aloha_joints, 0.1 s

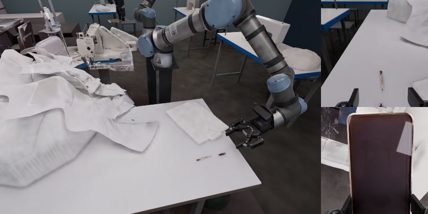R joints -65 -48 -141 -81 90 7, 240 -341 294, 0 0 -100, 30 -95 0, 81. L joints 43 -152 -71 -101 44 151, -152 945 53, 90 8 -42, 8 -100 0, 71. Camera 251 1348 616, -17 -77 -62, -98 21 0
[0.752, -2.644, -1.236, -1.758, 0.774, 2.643, 0.81, -1.137, -0.835, -2.460, -1.419, 1.574, 0.122, 0.92]

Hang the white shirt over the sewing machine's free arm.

[0.743, -2.629, -1.264, -1.711, 0.800, 2.611, 0.80, -1.138, -0.838, -2.459, -1.418, 1.574, 0.120, 0.47]
